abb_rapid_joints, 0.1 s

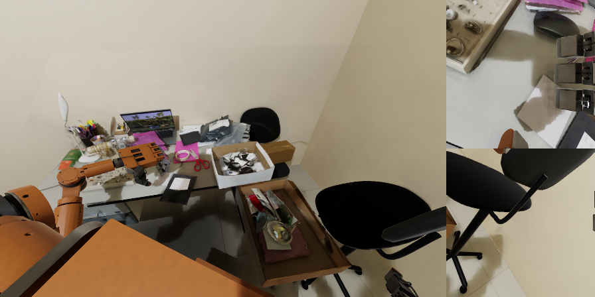R joints 95 -89 -128 -86 -109 118 121, 357 -440 71, 79 -1 -61, 31 86 39, 114, tips -129 -30 147, -226 -162 111, -204 -195 108, -176 -221 95. L joints -68 -66 -150 110 -104 -75 -103, 418 555 52, -20 27 -94, 93 37 -9, 66, tips -131 54 134, -159 130 129, -135 158 128, -109 182 116. Torso joints 484. Base. Head 22 38. Camera 78 20 644, 73 30 -62, 38 -93 -1
T_ROB_R: MoveAbsJ [94.6,-89.5,-128.2,-85.9,-108.7,117.6,121.4], vmax, fine, tool0;
T_ROB_R: g_MoveTo 114.0;
T_ROB_R: Set_thumb [-129.0,-29.9,147.2];
T_ROB_R: Set_index [-226.4,-162.3,111.2];
T_ROB_R: Set_middle [-204.0,-195.1,107.9];
T_ROB_R: Set_ring [-176.1,-220.9,95.1];
T_ROB_L: MoveAbsJ [-68.2,-65.7,-150.0,109.8,-103.5,-74.7,-103.0], vmax, fine, tool0;
T_ROB_L: g_MoveTo 66.5;
T_ROB_L: Set_thumb [-131.0,54.3,133.5];
T_ROB_L: Set_index [-159.0,129.8,128.7];
T_ROB_L: Set_middle [-135.1,158.2,127.9];
T_ROB_L: Set_ring [-108.6,181.9,116.2];
Set_torso [484.3];
Set_base [0.0,0.0,0.0];
Set_head [22.0,37.9];

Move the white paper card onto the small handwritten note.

T_ROB_R: Set_thumb [-128.9,-29.9,147.2];
T_ROB_R: Set_middle [-203.8,-194.9,108.0];
T_ROB_R: Set_ring [-175.9,-220.8,95.2];
T_ROB_L: MoveAbsJ [-68.2,-66.7,-148.5,108.0,-103.3,-74.2,-100.3], vmax, fine, tool0;
T_ROB_L: g_MoveTo 65.3;
T_ROB_L: Set_thumb [-130.9,54.2,133.6];
T_ROB_L: Set_index [-158.3,129.2,128.8];
T_ROB_L: Set_middle [-134.4,157.5,128.1];
T_ROB_L: Set_ring [-108.8,182.1,116.2];
Set_head [22.0,37.8];
